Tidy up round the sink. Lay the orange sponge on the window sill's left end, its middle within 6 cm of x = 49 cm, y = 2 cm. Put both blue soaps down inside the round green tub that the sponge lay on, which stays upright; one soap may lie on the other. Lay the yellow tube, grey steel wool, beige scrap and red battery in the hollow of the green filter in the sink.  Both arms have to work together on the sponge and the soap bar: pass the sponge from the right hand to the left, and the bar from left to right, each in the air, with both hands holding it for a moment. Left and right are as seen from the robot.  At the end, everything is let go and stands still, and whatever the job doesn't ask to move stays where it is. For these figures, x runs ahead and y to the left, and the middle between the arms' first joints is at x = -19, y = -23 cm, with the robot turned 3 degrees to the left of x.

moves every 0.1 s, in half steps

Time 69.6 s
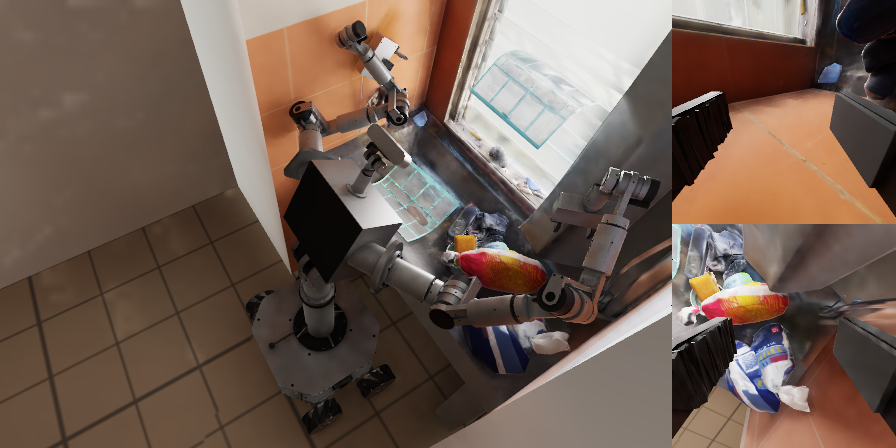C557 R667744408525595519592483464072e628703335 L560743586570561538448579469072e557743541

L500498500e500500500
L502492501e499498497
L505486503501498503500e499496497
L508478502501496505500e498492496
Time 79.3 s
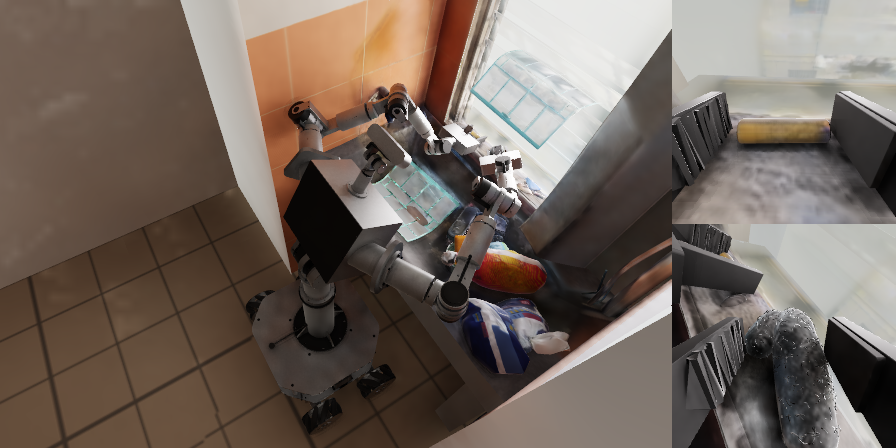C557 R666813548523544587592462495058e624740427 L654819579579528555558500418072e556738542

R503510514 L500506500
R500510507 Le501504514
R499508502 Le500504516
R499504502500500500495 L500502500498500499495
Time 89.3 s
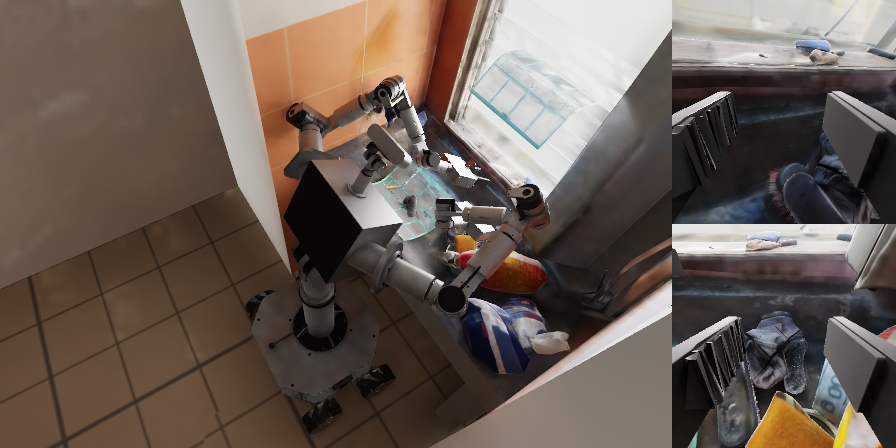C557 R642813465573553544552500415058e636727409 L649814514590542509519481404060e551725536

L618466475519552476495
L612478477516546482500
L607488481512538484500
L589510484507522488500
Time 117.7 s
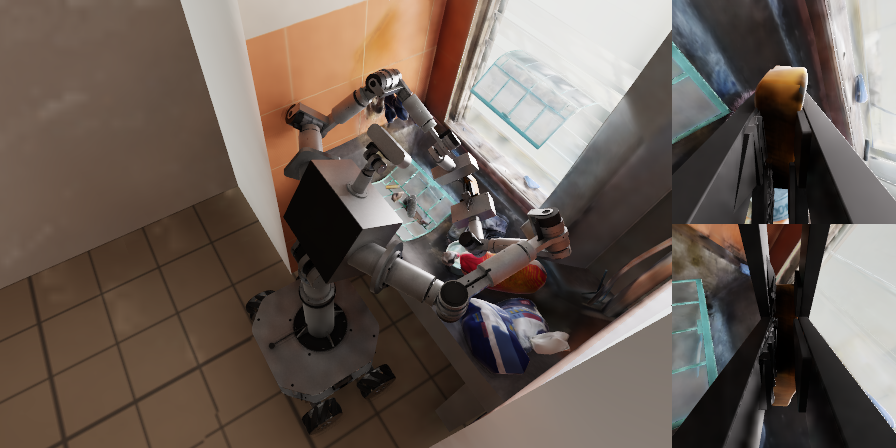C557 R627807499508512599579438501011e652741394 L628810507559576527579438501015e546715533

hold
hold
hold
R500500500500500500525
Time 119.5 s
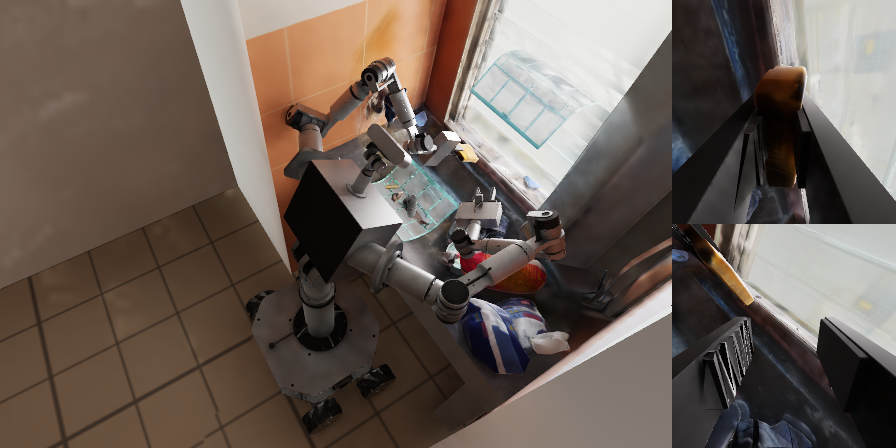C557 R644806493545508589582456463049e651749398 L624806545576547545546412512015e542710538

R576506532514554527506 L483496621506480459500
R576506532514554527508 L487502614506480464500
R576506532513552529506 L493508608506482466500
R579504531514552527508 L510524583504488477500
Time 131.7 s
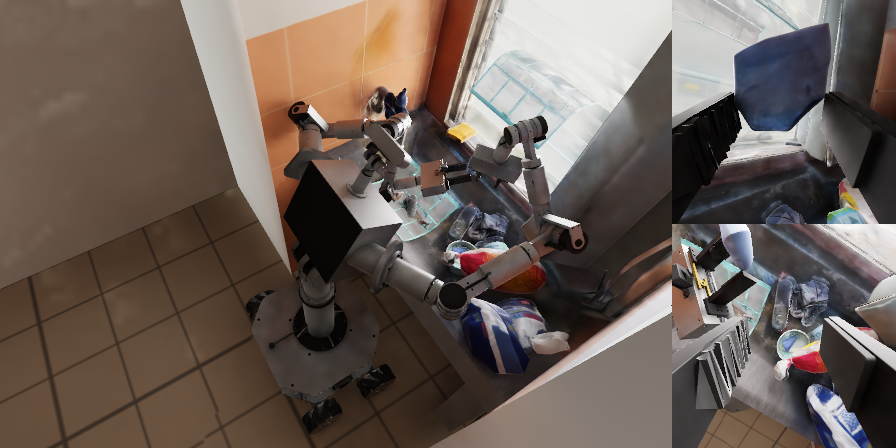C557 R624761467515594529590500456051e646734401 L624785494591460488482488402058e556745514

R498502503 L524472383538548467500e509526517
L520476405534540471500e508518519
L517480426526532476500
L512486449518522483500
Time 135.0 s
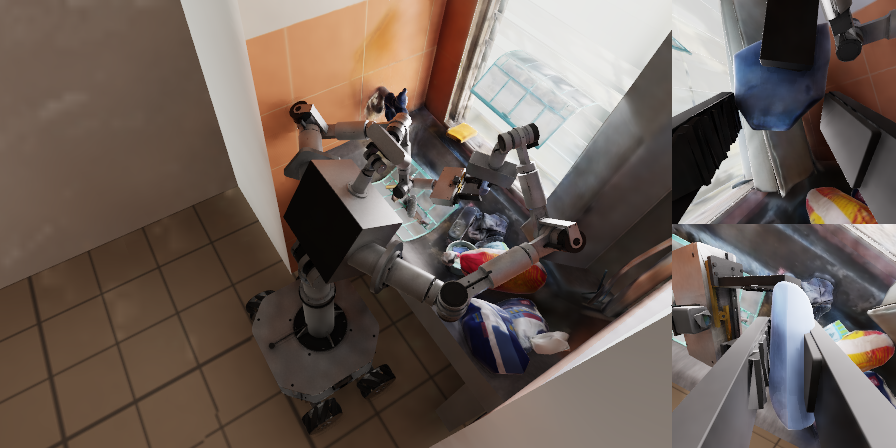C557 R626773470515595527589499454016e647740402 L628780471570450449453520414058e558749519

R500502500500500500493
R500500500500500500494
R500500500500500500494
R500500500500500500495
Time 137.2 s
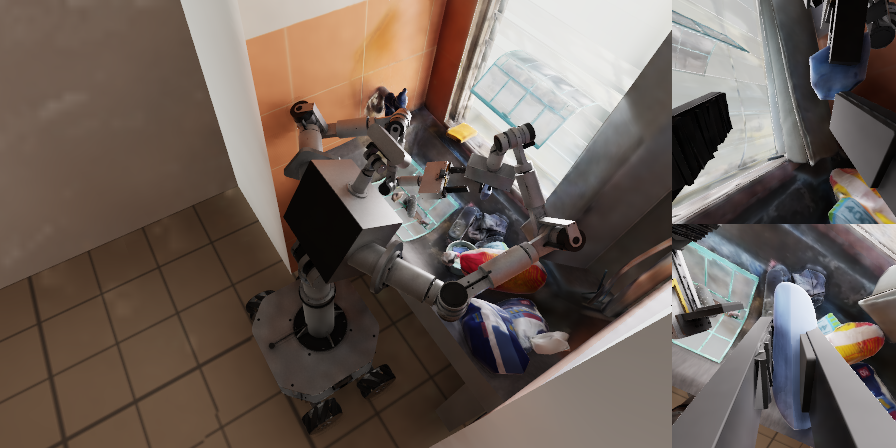C557 R626776466521596520587491452014e646740403 L621786491583453469473515405072e560753530

R487590483475508480500 L510498611486446515500e503504569
R482616480468510476500 L513494615485442514500
R481630477462512475500 L510496611485444514500
R478634478462510475500e450542568 L509496597487452513500
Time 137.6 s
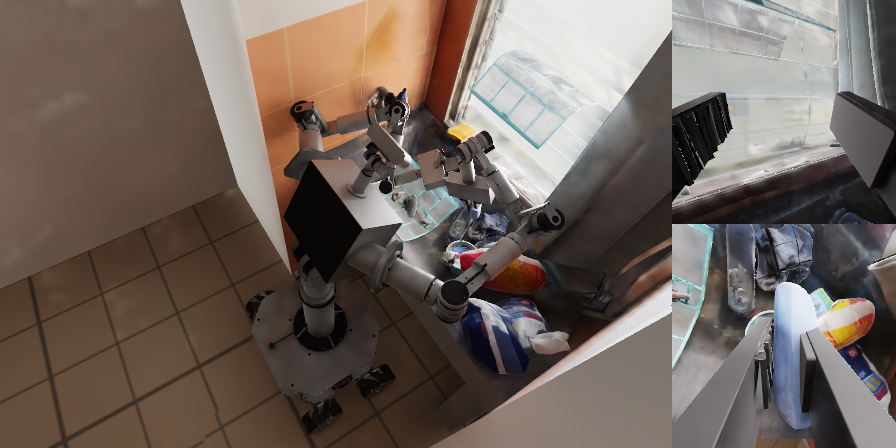C557 R623800462538592494579464451014e639748415 L623785514592461510513504401072e560753540

R478634478463510473500e443548568 L508498584489458510500
R485626475464510474500 L505498557491472507500
R486624473467510478500 L504498533495484504500
R497608470477506484500 L502498515499492502500
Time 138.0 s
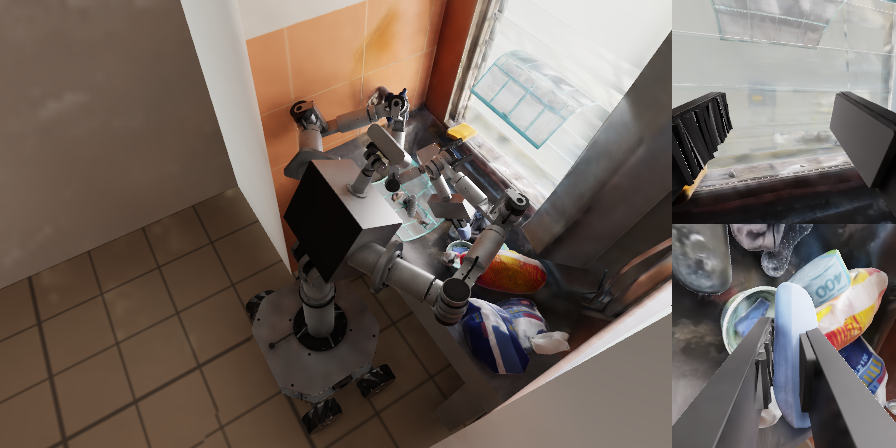C557 R620826456552580470567440457014e629761427 L624785525590466528530501405072e560753544

R505594468486504492500 L500500504
R513576471493502496500
R514562473 Le500490488
R509542485e507512492 Le500490488
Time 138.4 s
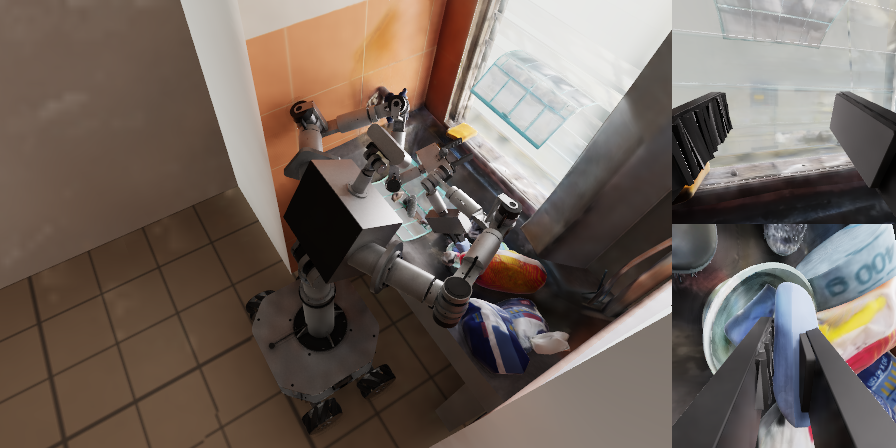C557 R623841451554577466565436459014e629770426 L624785525589466529531500405072e560753543

R506526494e501502498
R502512497
R501504498
hold
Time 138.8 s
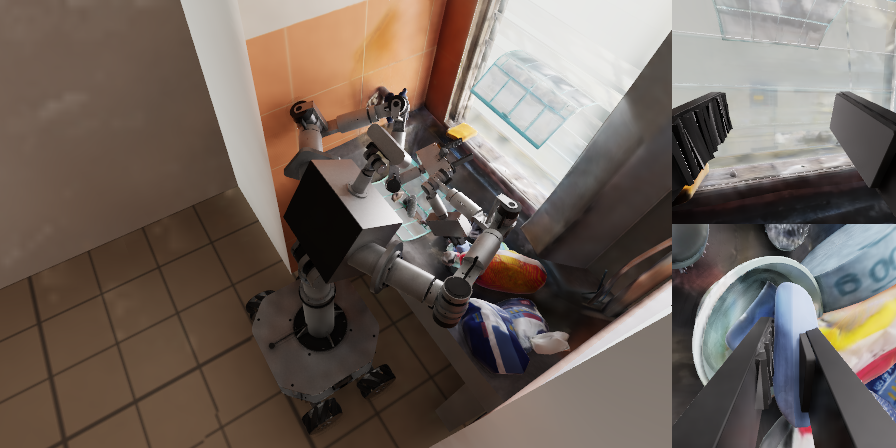C557 R623843450554577465564436458013e629770426 L624785525589466529531500405072e560752543

hold
hold
hold
R500500500500500500514
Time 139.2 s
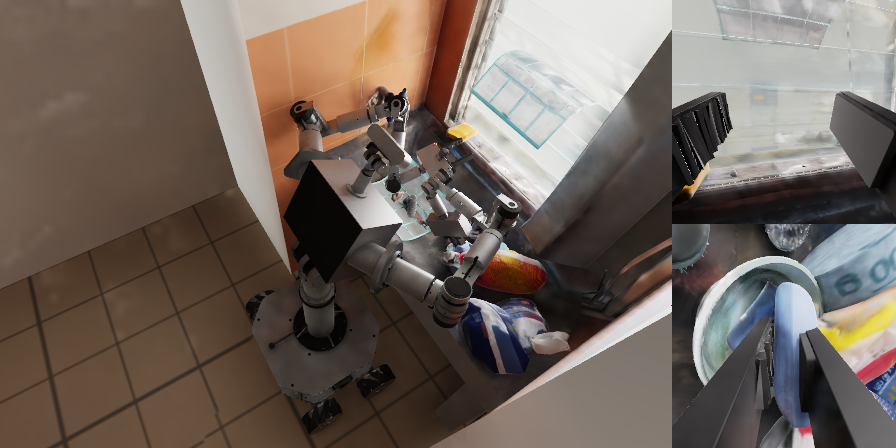C557 R623843450554577466564436459018e629770426 L624785525589466529531500405072e560752543

R500500500500500500514
hold
hold
hold
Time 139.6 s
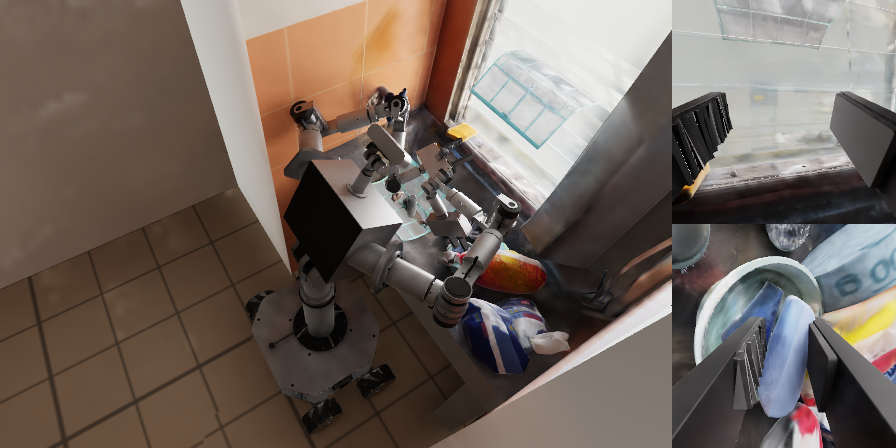C557 R623843450554577466564436459027e629770426 L624785525589466529531500405072e560752543

hold
R493492503
R490486505
R482480510
R478476517
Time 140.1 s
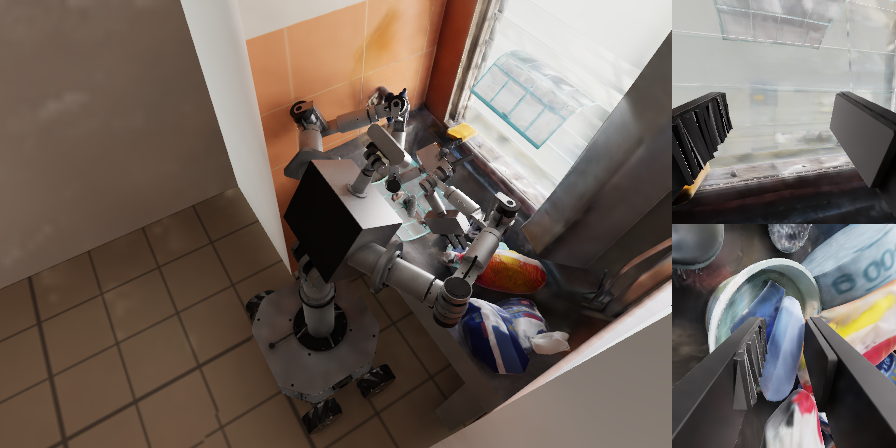C557 R621841452554577466564436459027e627769428 L624785525589466529531500405072e560752543

R472478523
R469480528
R463474534
R461466537
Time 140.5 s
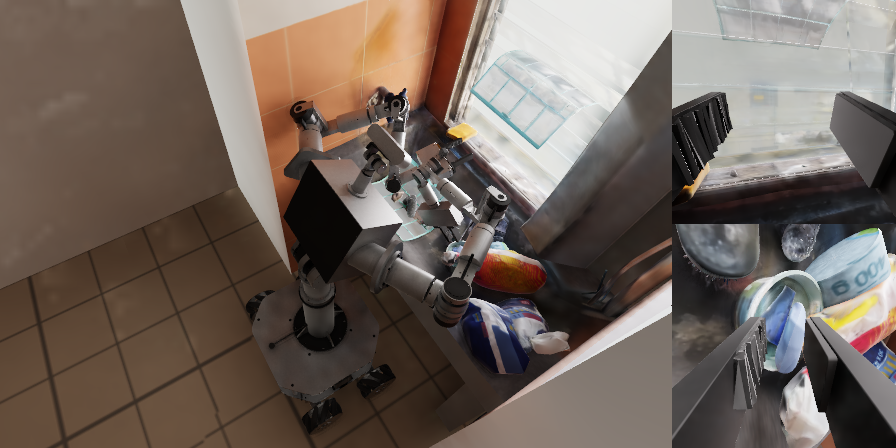C557 R614836458554577465565436459027e620766432 L624785525589466529531500405072e560752543

R472450527
R482436517
R492448509
R497466505
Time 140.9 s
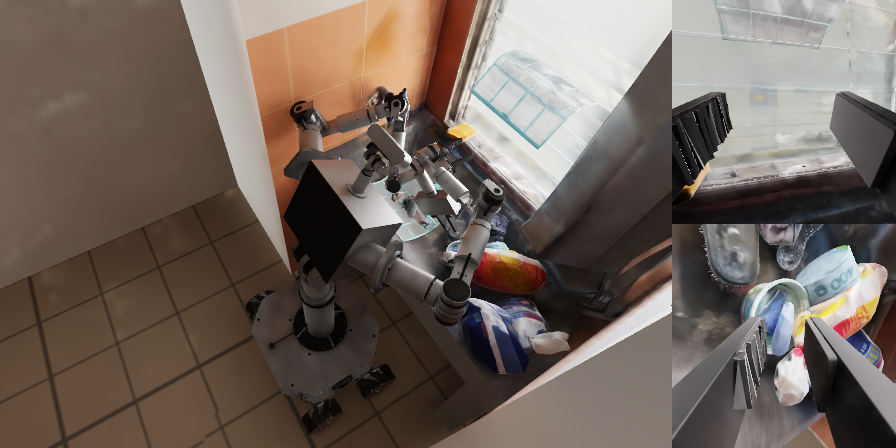C557 R611825461554577466564436458027e616761435 L624785525589466529531500405072e560752543

R499484502
hold
hold
hold
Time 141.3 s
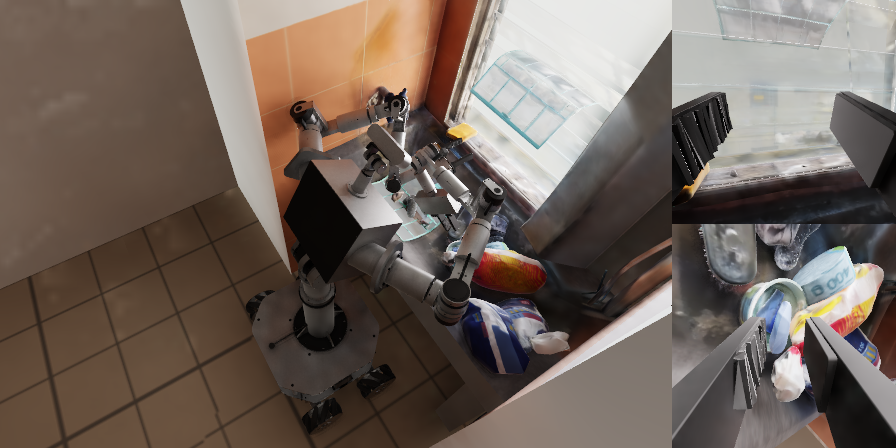C557 R611824461554577466564436459027e616760435 L624785525589466529531500405072e560752543

hold
hold
hold
hold
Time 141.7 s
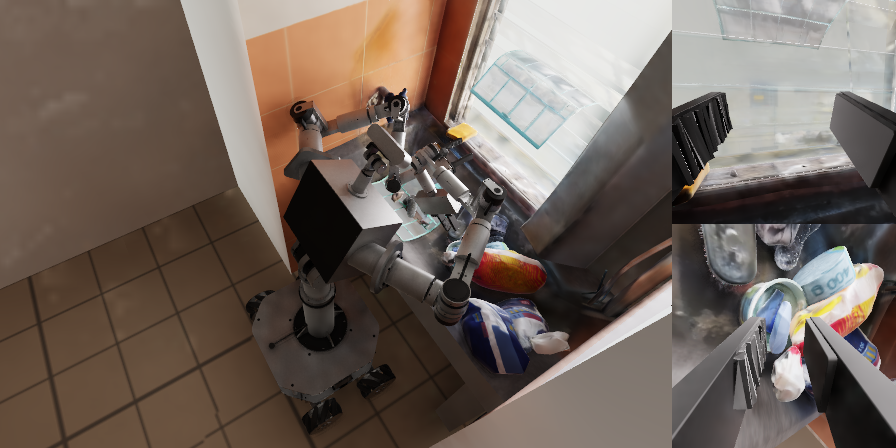C557 R611824461554577466564436459027e616760435 L624785525589466529531500405072e560752543

hold
hold
hold
hold
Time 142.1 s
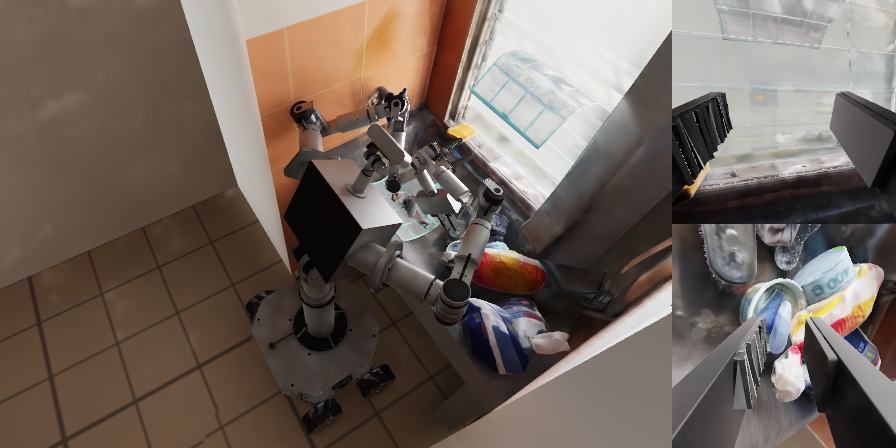C557 R611824461554577466564436459027e616760435 L624785525589466529531500405072e560752543

hold
hold
hold
hold
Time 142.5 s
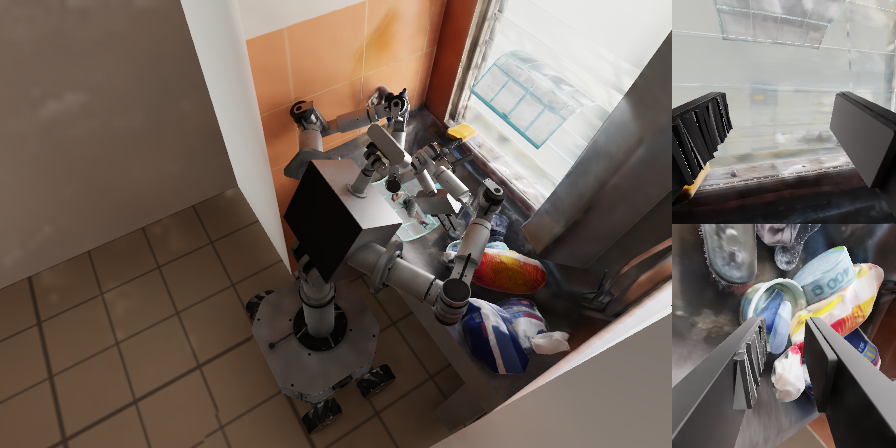C557 R611824461554577466564436459027e616760435 L624785525589466529531500405072e560752543

done
